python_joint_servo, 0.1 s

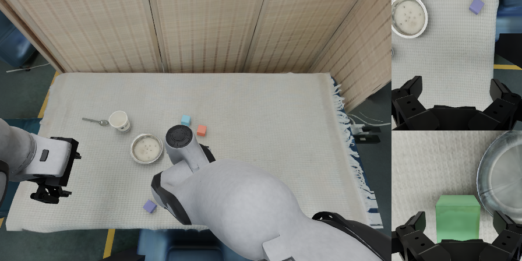R joints 16 19 11 -137 -10 156 85, 439 -18 42, 1 -1 -100, -100 9 -1, 85. L joints 1 -41 0 -153 0 113 45, 332 256 318, 2 -1 -100, -100 -2 -2, 85. Camera 240 -74 858, 40 3 -91, 7 -100 0
right.servo_j([0.287, 0.340, 0.184, -2.397, -0.173, 2.725, 1.490])
right.gripper.move(0.085)
left.servo_j([0.018, -0.724, 0.007, -2.673, -0.007, 1.965, 0.785])
left.gripper.move(0.085)

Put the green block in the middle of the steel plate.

right.servo_j([0.293, 0.364, 0.180, -2.393, -0.175, 2.742, 1.498])
right.gripper.move(0.084)
